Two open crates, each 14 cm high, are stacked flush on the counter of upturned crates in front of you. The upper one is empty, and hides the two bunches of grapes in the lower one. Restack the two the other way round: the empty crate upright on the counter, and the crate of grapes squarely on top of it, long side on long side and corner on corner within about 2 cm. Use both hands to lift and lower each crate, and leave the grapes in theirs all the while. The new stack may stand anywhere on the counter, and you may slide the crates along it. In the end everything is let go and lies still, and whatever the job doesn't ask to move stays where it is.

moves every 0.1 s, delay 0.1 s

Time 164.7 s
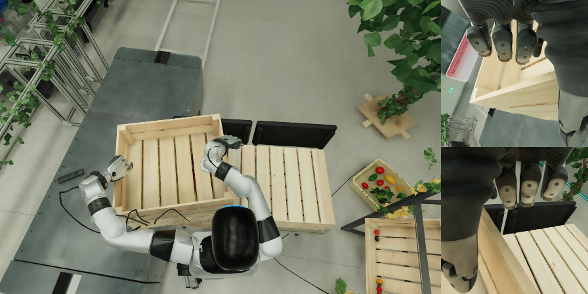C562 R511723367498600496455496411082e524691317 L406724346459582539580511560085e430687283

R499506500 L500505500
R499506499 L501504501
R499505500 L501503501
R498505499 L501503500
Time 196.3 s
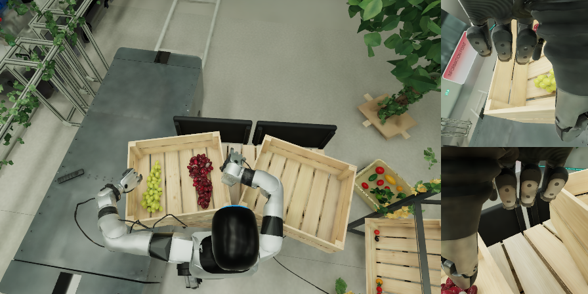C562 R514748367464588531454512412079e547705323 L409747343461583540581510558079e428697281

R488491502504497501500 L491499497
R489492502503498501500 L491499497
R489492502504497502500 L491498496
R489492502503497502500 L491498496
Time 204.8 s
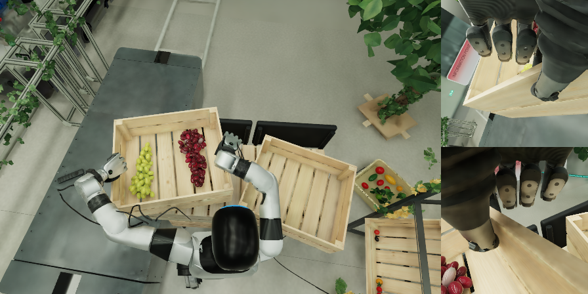C562 R507720373464587534455516412025e538687320 L405720347463583541581508558012e431688287

R499484505505501502490 L493486505506498504490
R499483505506500502490 L494485506506499504490
R499483505506500502490 L494485506506499504490
R499483505506500502490 L494485505506499504490
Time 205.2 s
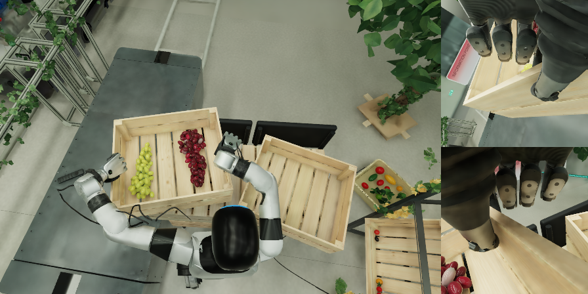C562 R507720373464587534455516412025e538687320 L405720347463583540581508558012e431688287

R499483505506500502490 L494485505506498504490
R499483505506500502490 L494485505506498504490
R505483505506501503490 L500485506507499504490
R511483504506501503490 L505484508507499504490
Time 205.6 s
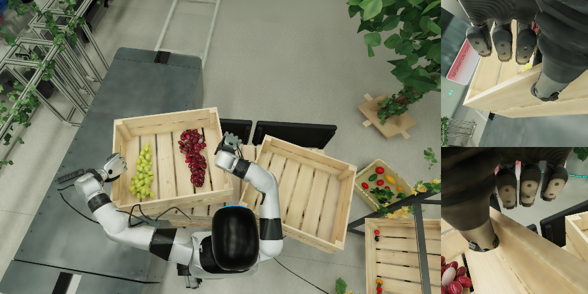C562 R507720373464587534455516412025e539687320 L405721347463584540581508558012e431688287

R514483504506501503490 L510484509507500505490
R517482504507502502490 L511482511507500505490
R516482504507502502490 L510481510507500505490
R516481504507502502490e516487494 L511481512508500505490
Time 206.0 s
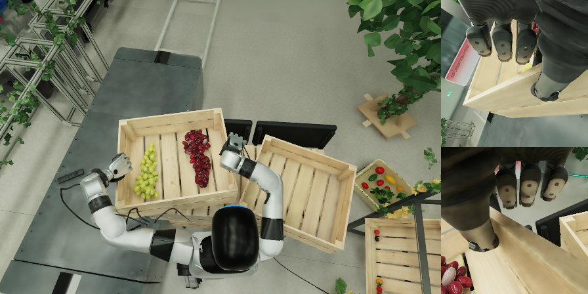C562 R513721372464587534454515413025e544687320 L411721348463584540582508557012e430686283

R515481505507501502490e516486493 L511481511508500505490
R515483505507501503490 L511481512508500505490
R508483505507501503490 L504482511508499505490
R509481505507501503490 L504481510508499505490
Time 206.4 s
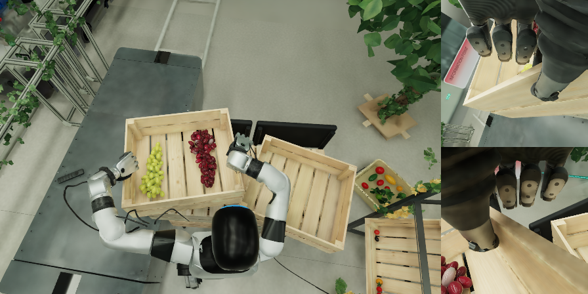C562 R519720372465587534453515413025e549685319 L416721349464584541583508556012e430685282

R510481505507501503490 L506481510508499505490
R513481504507501503490 L510481511508500505490
R514482504507501503490 L510482512508500504490
R514481504508501503490 L510481512508500504490
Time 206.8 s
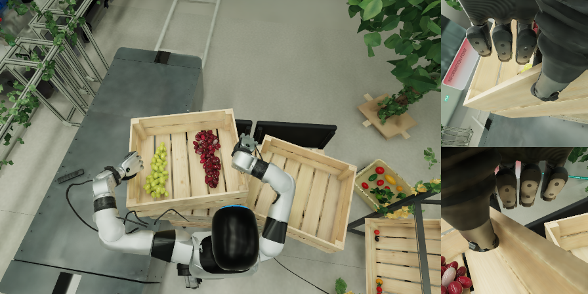C562 R524720371466587534452515414025e554685318 L421721349464584541583509554012e430683281

R513481505508501503490 L510481512508499504490
R513481505508501502490e513490491 L510480512509499504490
R513480506508501502490e512490491 L510480512509499504490
R508480506508501502490 L505480512509499504490
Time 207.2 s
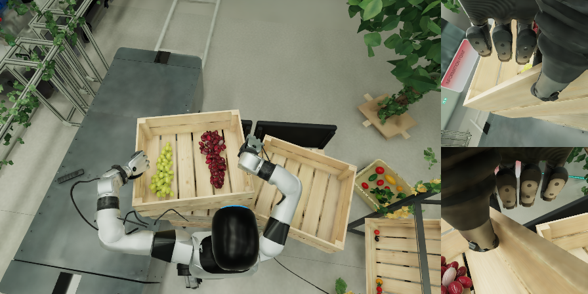C562 R530720371466587535450515414025e558685316 L427721350465584542584509553012e431683280

R508481505508501503490 L505480511509499504490
R511480505509501503490 L507480512509499504490
R513479505509501503490 L511480513509500504490
R513480506509501503490 L510480513509499504490
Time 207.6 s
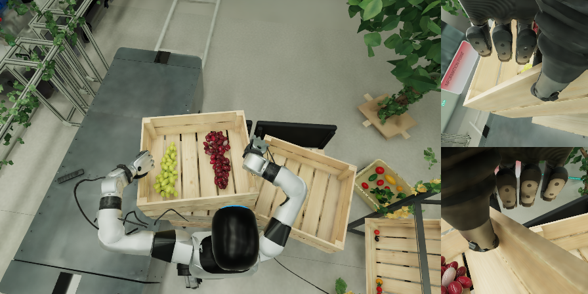C562 R535721370467588535449515415025e562684314 L431721351466584542585509552012e431682280

R514480506509501502490 L511481513509499504490
R514479506509501502490 L512481513509499503490
R514479506509501502490 L512480514509500503490
R514478506509501502490 L512480514510500503490
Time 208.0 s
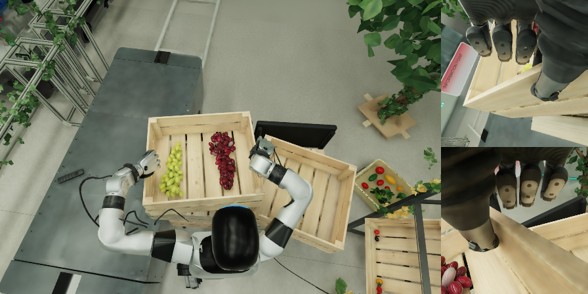C562 R541721369467588535448514416025e566684312 L437722351466584542586510550012e431682280

R509478507510501502490 L507480513510499503490
R508478506509501502490 L507480512509499503490
R511478506509501502490e508492489 L508480513509499502490
R513478505509501502490e510492487 L511480513509499502490
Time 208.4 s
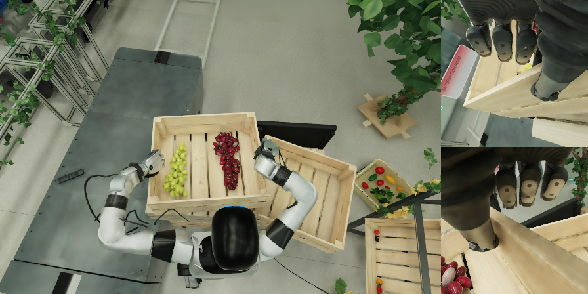C562 R545721368468588536446514417025e569684310 L441721352467584543587510549012e431683281

R514480505510501502490 L512481513509499502490
R514481506510501502490 L512481513509499502490
R514479506510501502490 L512481513509499502490
R514478506510500502490 L512480513509499502490
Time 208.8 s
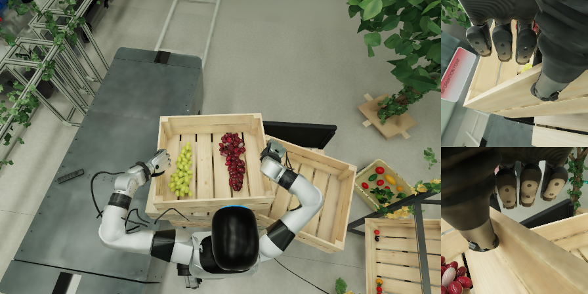C562 R551721367469588536445514418025e572684306 L446722353467584543588510547012e430684282

R514478506510500502490 L512480513509499502490
R508478507510500501490 L507480512509498502490
R508479507510500501490 L506481511509498502490
R510479506510501501490 L508481512509498502490
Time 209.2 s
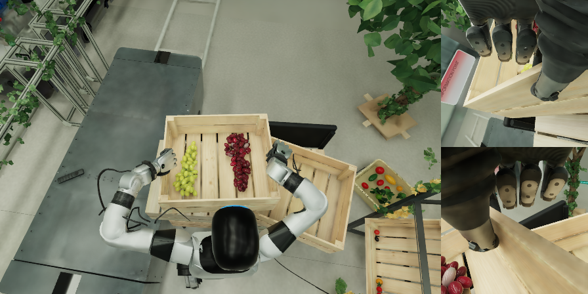C562 R556721365469588536444514419025e575684303 L451722353468584544588510546012e430685284

R513478506510501501490 L512481513509499501490
R513478506510500501490 L512481513509499501490
R513478505510500501490 L512481512509499501490
R513479505510500501490 L512481512509499501490
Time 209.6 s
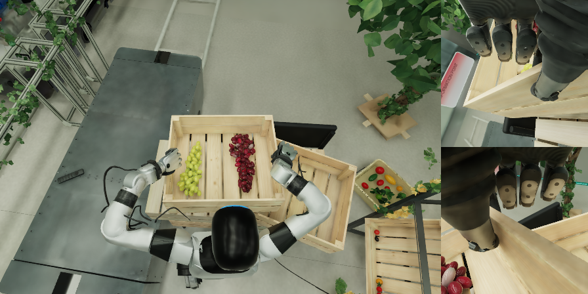C562 R562721364470588537442514420025e578685300 L457722354469584545590510543012e431687286

R513479506510500501490 L512481512509498501490
R514479506510500501490 L512481512509498501490
R509479507510499500490 L508481511509498501490
R508479507510499500490 L507481512509498501490
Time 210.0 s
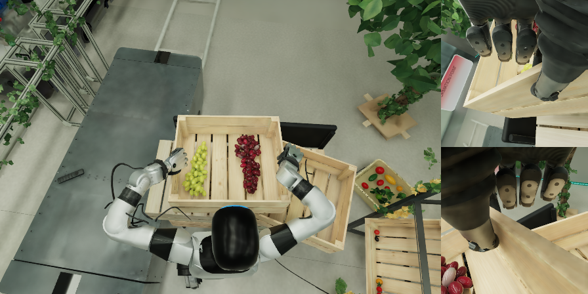C562 R567721362470588538440514421025e580685297 L462722355470584546590510542012e431689289

R510479506510500500490 L509481512509498501490
R514479505510501500490 L512481512509498500490
R514480504509500500490 L512482511508498500490
R514480504509500500490 L512482511508498500490
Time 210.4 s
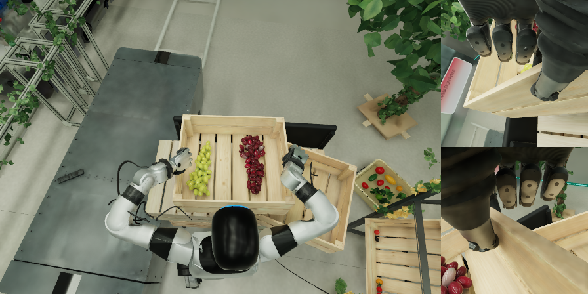C562 R572721361471587539438514423025e582686294 L466721355471583547591510540012e432690291

R513480504509500499490 L512482512508498500490
R513481504509500499490 L512483511508498500490
R514481504509500499490 L513483511508498500490
R510481506509499499490 L508483511508498500490
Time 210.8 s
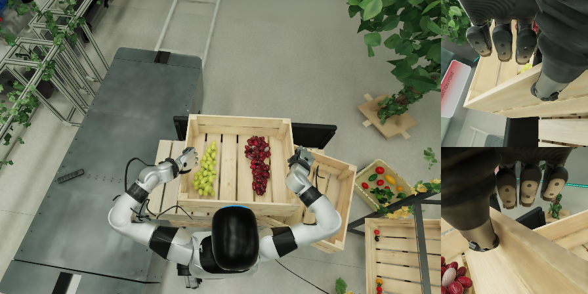C562 R577721359472587539436514424025e584688290 L472721356472583547592510538012e433692294

R509480506509499499490 L508483511508498500490
R510481505509499499490 L509483511508498500490
R513481504509499499490 L512482511508498500490
R514481503509499499490 L513483510508498500490
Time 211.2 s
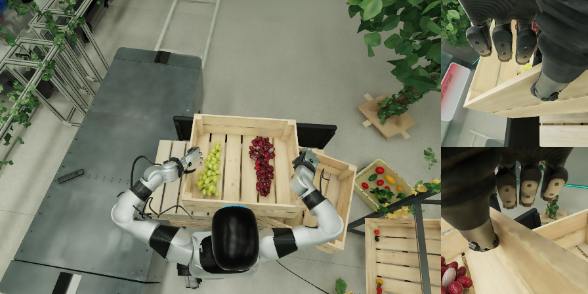C562 R582721357472587540435514426025e585689287 L476721356472583548593510536012e434693297

R514481503509500498490 L513483510508498499490
R513481504509499498490 L513483511508498499490
R513481504508499498490 L513483511507498499490
R514480504508499498490 L514483511507498499490
